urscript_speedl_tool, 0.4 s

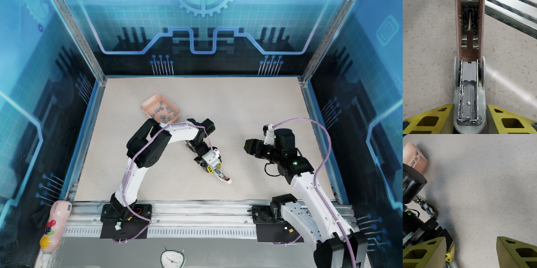R 199 795 410, -46 63 63, 85 51 11, 42. L 60 921 356, 53 62 -58, -77 6 -64, 27. Camera 944, 0 86 50, 100 0 0

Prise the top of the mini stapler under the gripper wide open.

speedl(in_tool([0.001, 0.001, 0.000, 0.00, 0.01, 0.00]), a=5) # right
rq_move(139) # right
speedl(in_tool([-0.020, 0.000, 0.014, -0.01, 0.01, 0.00]), a=5) # left
rq_move(255) # left
